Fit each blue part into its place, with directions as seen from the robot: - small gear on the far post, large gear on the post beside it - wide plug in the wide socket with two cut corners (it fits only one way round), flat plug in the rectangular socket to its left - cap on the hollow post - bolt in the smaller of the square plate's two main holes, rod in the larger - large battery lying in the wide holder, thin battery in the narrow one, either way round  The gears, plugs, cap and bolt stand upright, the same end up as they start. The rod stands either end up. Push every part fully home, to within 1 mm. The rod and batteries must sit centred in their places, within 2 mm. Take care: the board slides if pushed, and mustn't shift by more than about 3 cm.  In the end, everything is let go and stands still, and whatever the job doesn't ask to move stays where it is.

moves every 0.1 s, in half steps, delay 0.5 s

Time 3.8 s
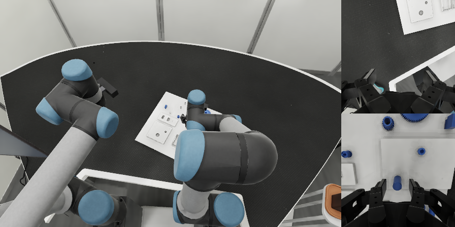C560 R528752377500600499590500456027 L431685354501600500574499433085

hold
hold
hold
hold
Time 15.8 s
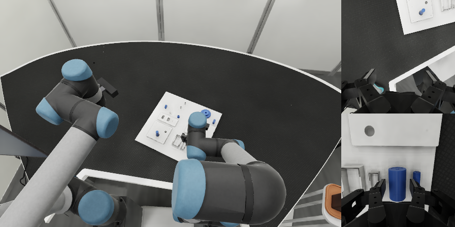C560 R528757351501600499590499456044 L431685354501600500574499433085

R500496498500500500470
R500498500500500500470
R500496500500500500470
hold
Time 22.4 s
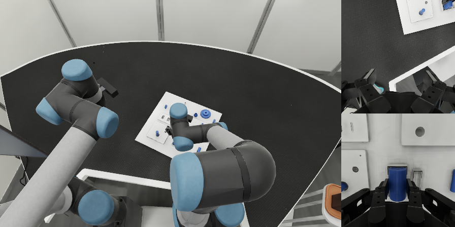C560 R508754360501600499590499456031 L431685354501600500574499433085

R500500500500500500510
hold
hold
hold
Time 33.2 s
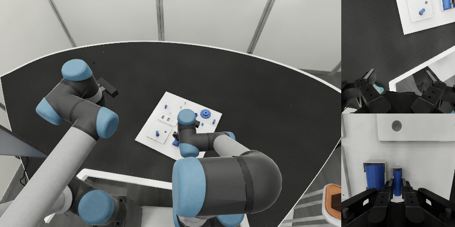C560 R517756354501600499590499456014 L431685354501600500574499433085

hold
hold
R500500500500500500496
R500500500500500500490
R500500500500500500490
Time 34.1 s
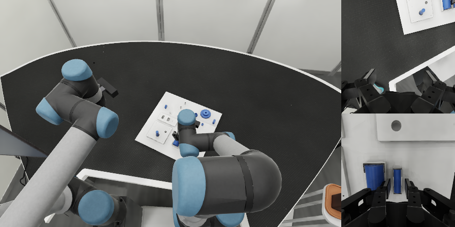C560 R517756354501600499589499455018 L431685354501600500574499433085

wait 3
R500488500
R500476500
R500466502
R500464504
R501462506
R501466506
R501478506502500502514
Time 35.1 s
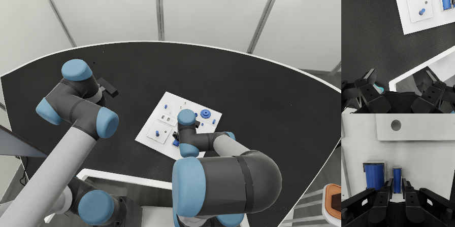C560 R517755354501600499589499455017 L431685354501600500574499433085

R500490504502500502514
R501496506502500500513
R500496504
R500496504
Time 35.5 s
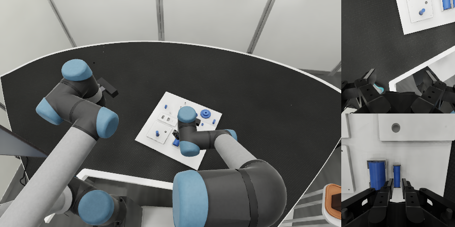C560 R517749353501600499589499455017 L431685354501600500574499433085

R500496504
R500498504
hold
hold
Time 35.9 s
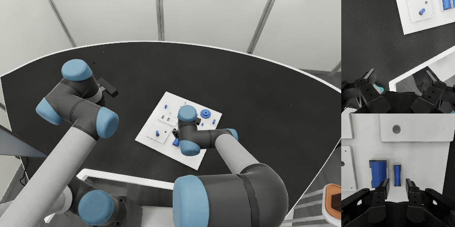C560 R517748354500600499589499455031 L431685354501600500574499433085

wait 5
R527500543
R595508631
R670522705
R636520650
R605518596
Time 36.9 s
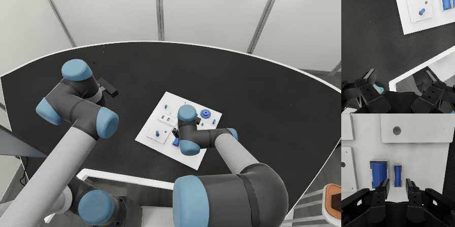C560 R517748354501600500589499455031 L431685354501600500574499433085

R540508531
R533506524
hold
hold
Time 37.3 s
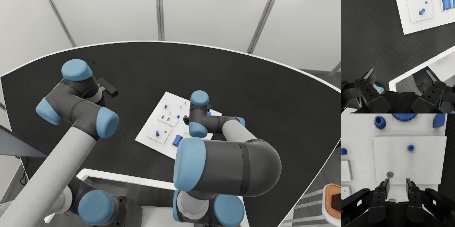C560 R539751381501600500589499455031 L431685354501600500574499433085

hold
R500508498
R500520498
R500526498
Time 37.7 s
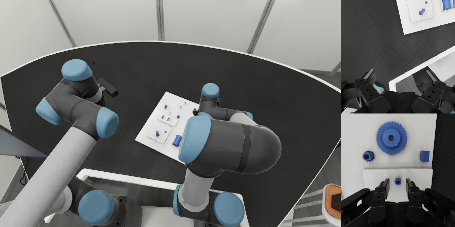C560 R544752385501600500589499455031 L431685354501600500574499433085

R500518496
R500508496
R500504496
R500504496
R500504496
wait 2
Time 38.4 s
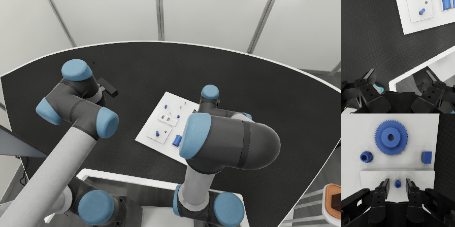C560 R544755385501600500589499455031 L431685354501600500574499433085

hold
R500500500500500500469
R500500500500500500469
R500500500500500500471
R500500500500500500487
R500500500500500500489
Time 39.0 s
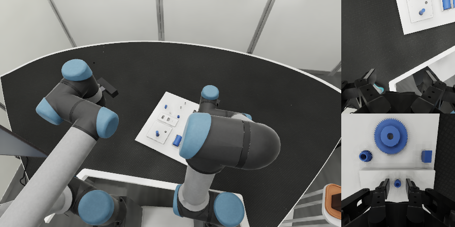C560 R544755385501600500589499455031 L431685354501600500574499433085

R500500500500500500489
R500500500500500500489
hold
hold
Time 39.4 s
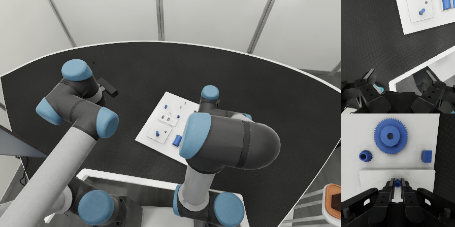C560 R544755385501600500589499455011 L431685354501600500574499433085

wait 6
R500498500
R500496502
R500492502
R500490502
R500488502
R500486502
R500484502
R500482502
R500474504
R500466504
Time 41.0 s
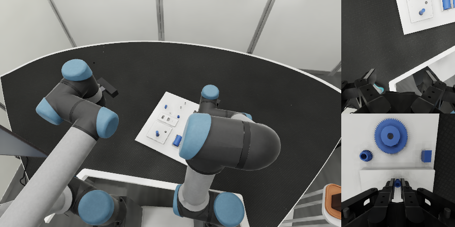C560 R544754385500600499589499455011 L431685354501600500574499433085

R500466504
R500478504
R500488504
R500494504
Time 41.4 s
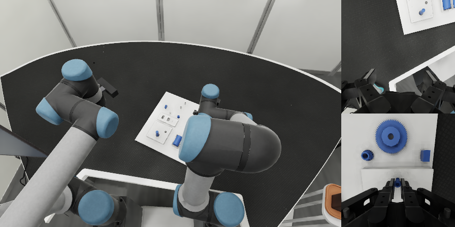C560 R544752385500600499589499455011 L431685354501600500574499433085

R500494504
R500494504
R500494504
R500496502
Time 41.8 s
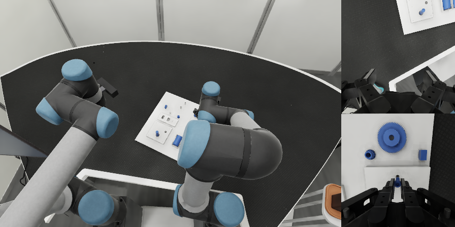C560 R544749385500600499589499455011 L431685354501600500574499433085

hold
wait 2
R478500501
R417504500
R338510492
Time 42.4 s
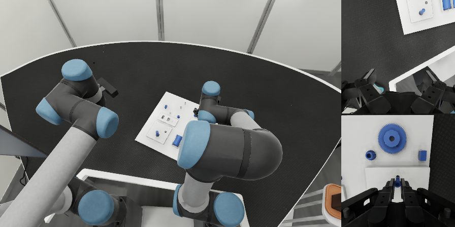C560 R544748385501600500589499455011 L431685354501600500574499433085

R277518473
R262520451
R289520438
R354514448
R432508472
R483504492
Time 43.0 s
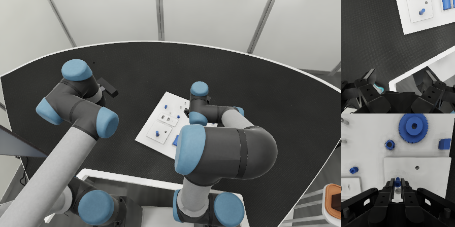C560 R521749384501600500589499455011 L431685354501600500574499433085

hold
hold
hold
hold
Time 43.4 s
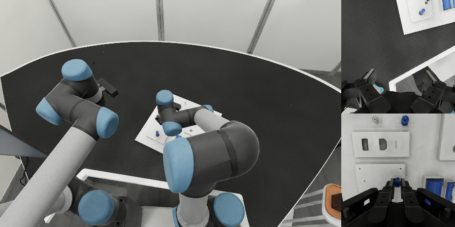C560 R491751375501600500589499455011 L431685354501600500574499433085

hold
hold
R498504500
R498508500
R498508498
R500504498
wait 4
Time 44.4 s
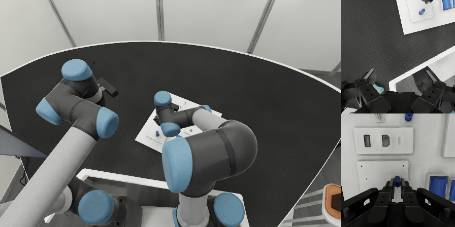C560 R491752375501600500589499455011 L431685354501600500574499433085

R500502500496500502490
R500504500492500503490
R500504500494500503490
R500504502
R500504502
R502506502
R502506500
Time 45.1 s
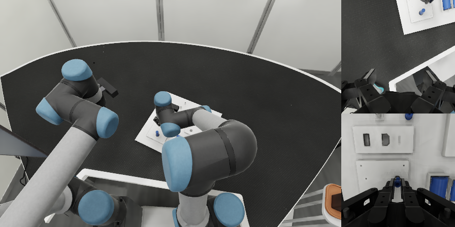C560 R491753374499600498589499455011 L431685354501600500574499433085

R502508500
R502508498
R502508498
R502508498
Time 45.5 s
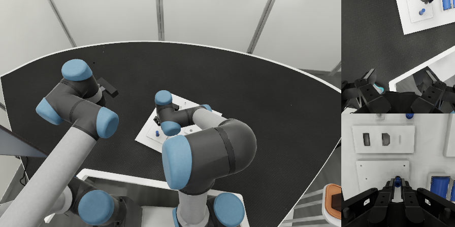C560 R491753375499600497589500455011 L431685354501600500574499433085

R500500500
R500500500500500500490
R500490500
R500486498
R502488498
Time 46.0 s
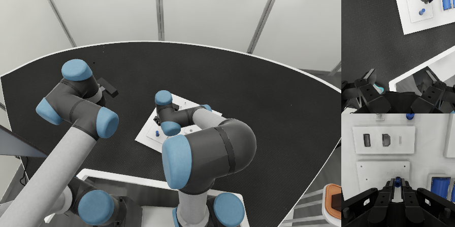C560 R491752375499600498589500455011 L431685354501600500574499433085

R500492500498500500490
R500500502
hold
hold
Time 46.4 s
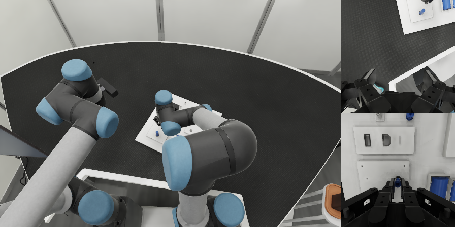C560 R491752375499600498589500455011 L431685354501600500574499433085

hold
hold
hold
R500502502504500498490
